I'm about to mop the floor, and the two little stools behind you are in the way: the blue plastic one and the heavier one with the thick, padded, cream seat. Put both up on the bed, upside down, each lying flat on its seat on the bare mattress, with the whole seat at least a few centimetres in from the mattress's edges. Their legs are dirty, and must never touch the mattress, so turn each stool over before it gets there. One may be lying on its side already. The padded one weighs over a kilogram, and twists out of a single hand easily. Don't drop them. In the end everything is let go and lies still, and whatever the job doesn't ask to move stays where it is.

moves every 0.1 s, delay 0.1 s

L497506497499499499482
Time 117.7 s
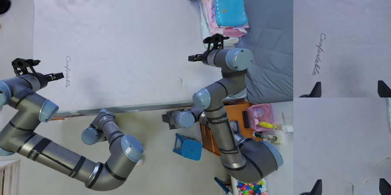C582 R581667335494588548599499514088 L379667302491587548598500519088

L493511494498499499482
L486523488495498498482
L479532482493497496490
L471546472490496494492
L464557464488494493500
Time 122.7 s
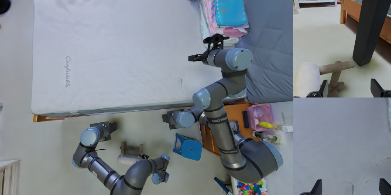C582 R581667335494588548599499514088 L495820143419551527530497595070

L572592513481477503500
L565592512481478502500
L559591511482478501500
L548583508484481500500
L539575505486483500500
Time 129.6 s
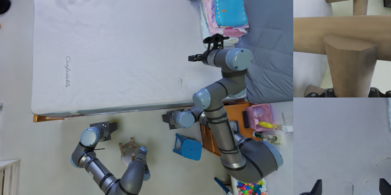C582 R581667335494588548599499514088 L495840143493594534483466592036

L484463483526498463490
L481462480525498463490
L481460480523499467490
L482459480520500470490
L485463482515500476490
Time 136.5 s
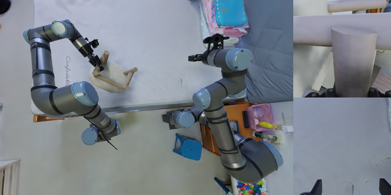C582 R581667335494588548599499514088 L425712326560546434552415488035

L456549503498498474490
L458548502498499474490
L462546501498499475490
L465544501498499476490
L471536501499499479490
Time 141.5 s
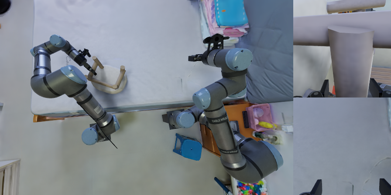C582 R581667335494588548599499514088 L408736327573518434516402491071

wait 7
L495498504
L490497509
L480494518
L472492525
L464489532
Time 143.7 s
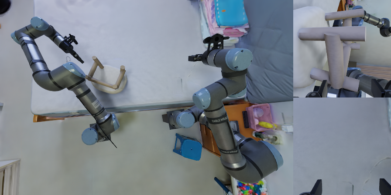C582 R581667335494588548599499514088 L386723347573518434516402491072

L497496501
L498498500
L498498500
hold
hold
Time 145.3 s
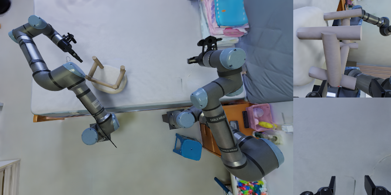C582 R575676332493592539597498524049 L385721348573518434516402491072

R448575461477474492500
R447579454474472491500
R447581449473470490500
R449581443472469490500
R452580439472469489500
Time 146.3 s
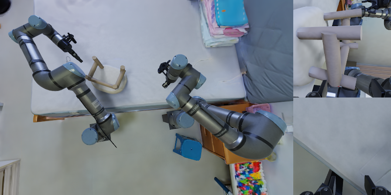C582 R545724297509598481563509577049 L385721348573518434516402491072

R479568416471468485500
R485565414471467484500
R490563412472467483500
R496560410472467482500
R501558409473467481500
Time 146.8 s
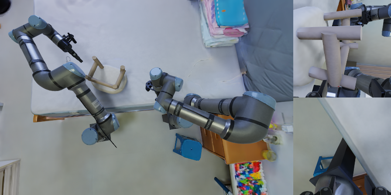C582 R540742274532587462540524588049 L385721348573518434516402491072

R506557409474467480500
R511556409475467480500
R515556410476467480500
R519556410477467480500
R522558412479467481500
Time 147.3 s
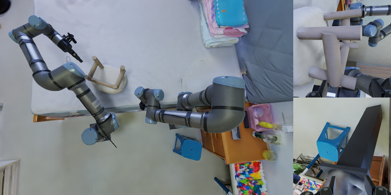C582 R542759246562566457516543589049 L385721348573518434516402491072

R524560413480467482500
R525564416482468484500
R525567417484469486500
R526572420485471489500
R526576423486472491500
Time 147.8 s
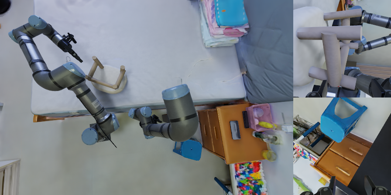C582 R548778220584546471495559581049 L385721348573518434516402491072

R526581426486474494500
R527584428487475496500
R528587431486477498500
R529589433486478500500
R530591436485480501500
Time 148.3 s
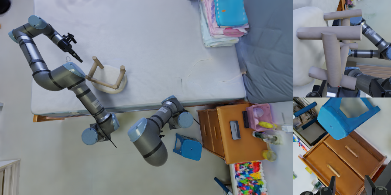C582 R555803198591539489478570568049 L385721348573518434516402491072

R531593438485481502500
R533594440484482502500
R534595442483483502500
R537595444482484503500
R538595445482484503500
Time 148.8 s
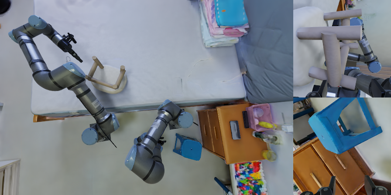C582 R564831180592540500465579550049 L385721348573518434516402491072

R540595447481485503500
R542595448480485503500
R542591452480486502500
R542587455480487502500
R538576462482489501500
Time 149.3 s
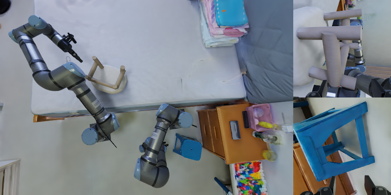C582 R575859164590544505456586528049 L385721348573518434516402491072

R535567468484491501500
R528553476488493500500
R523541483491495500500
R515527490494497500500
R510517494497498500500
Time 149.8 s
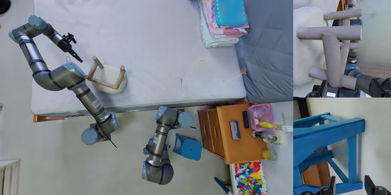C582 R584876155589545506454588512049 L385721348573518434516402491072

R505509497
R503505499
R502502500
hold
hold
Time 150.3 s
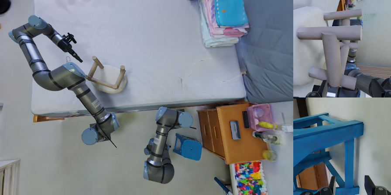C582 R586878155589545507454588510049 L385721348573518434516402491072

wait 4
R506502501
R513505502
R525510503
R535514505
R541518505
R544519505
R542519505500500499500
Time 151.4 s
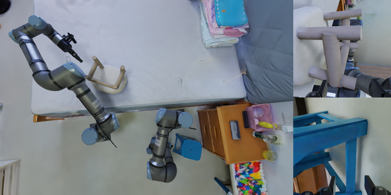C582 R595882156589546507454588510049 L385721348573518434516402491072

R539518504
R535516504
R531515503
R527513503
R524511502
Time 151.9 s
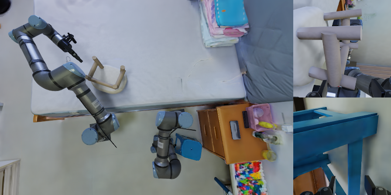C582 R605887157589545507455589510049 L385721348573518434516402491072

R521510502
R519509501
R518509501
R517509501
R516508501
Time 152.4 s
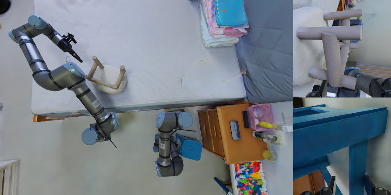C582 R612890157589545507455589510049 L385721348573518434516402491072

R515508501
R511506501
R507504501
R506497500499500498488
R505491499499500497488
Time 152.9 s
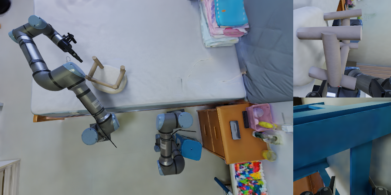C582 R615892158589545507455589510049 L385721348573518434516402491072

R506486498499500494488
R507483497498500491490
R507482497498500489500
R506482496498501488500
R505484497498501489500
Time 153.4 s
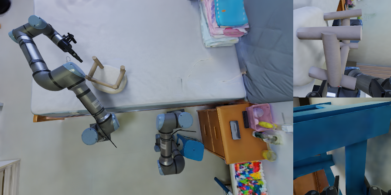C582 R617887157592538506462592509037 L385721348573518434516402491072

R504486497498501489500
R503490498498500492464
R501493498499500495464
R500496499499500497464
R500498499
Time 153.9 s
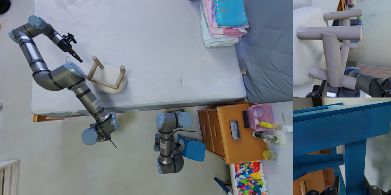C582 R618884157595530505470595508026 L385721348573518434516402491072

R500499499500500499474
R500499499500500500474
R500500499500500500474
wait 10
R498495501500500502490
R496490501501500504490
R493481502502500508490
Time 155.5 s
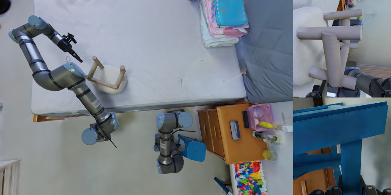C582 R618884156595530505470595508026 L385721348573518434516402491072

R489474502503500511490
R485465503503500515490
R482458503504500519490
R477451503505500522490
R474447503506500525490
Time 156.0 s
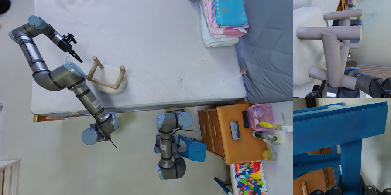C582 R614874157590543506456589511026 L385721348573518434516402491072

R470442503506500528490
R467439504507499530490
R464437503507499533490
R461435503508499535490
R460435502508499537490
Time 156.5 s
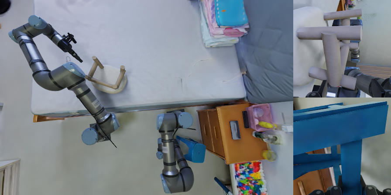C582 R605857156573568510431571516026 L385721348573518434516402491072

R458435501509499539490
R459438500509499541490
R460442499509499542490
R464450498509499543490
R467457497509499544490
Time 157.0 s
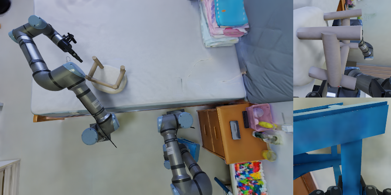C582 R593838156539590518409535520026 L385721348573518434516402491072

R474468495509498545490
R479476493509498545490
R488484492508498545490
R495489490508498545490
R504488489507498543490
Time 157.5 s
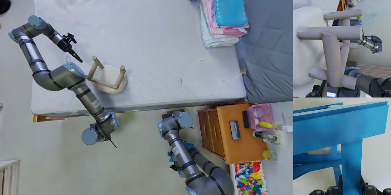C582 R586831154495596528403488520026 L385721348573518434516402491072

R512485489507499542490
R519476490506499539490
R525468490506499537490
R530461491506499534490
R533456492506499532490
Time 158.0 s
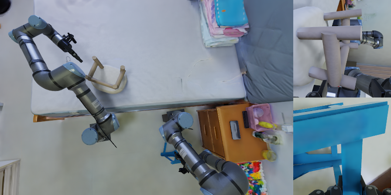C582 R591825151457583535416449517026 L385721348573518434516402491072

R532457493505499529490
R530459494504499526490
R525466495503499521490
R521472497503499516490
R514482499502499511490
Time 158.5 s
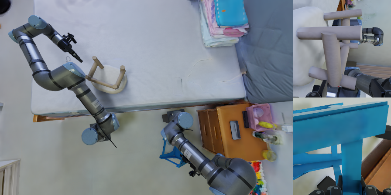C582 R600813149435566538433427514026 L385721348573518434516402491072

R508489500501499507490
R504494500501500504490
R501498500
R500499501
hold
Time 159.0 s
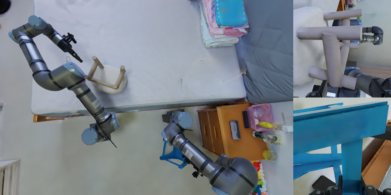C582 R602810148433563538437424513026 L385721348573518434516402491072

hold
hold
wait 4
R499493499
R498487499
R492472498
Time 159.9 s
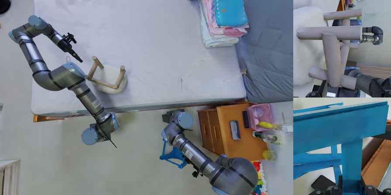C582 R602809149432562539437423513026 L385721348573518434516402491072

R488459497500501500490
R477442496500502501490
R469428495500504501490
R460415495500505502490
R453406495500506502490
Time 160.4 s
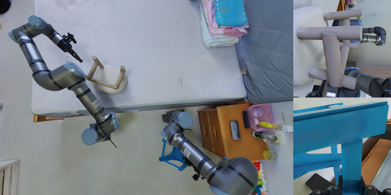C582 R595792148433562541438423514026 L385721348573518434516402491072

R447401497500507502490
R443398499500508503490
R439397501501509503490
R437396504501509503490
R437396506501510503490
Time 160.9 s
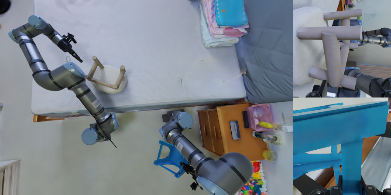C582 R580765147434560546441421518026 L385721348573518434516402491072

R436397508501511503490
R435398511501512503490
R435398514501512504490
R434399517501513504490
R434399521502514504490
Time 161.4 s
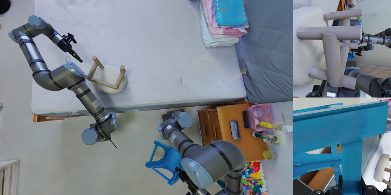C582 R561735150438557554447419524026 L385721348573518434516402491072

R434400525502515504490
R434401529502515504490
R434403534502516505490
R434405538503517505490
R435407544503518505490
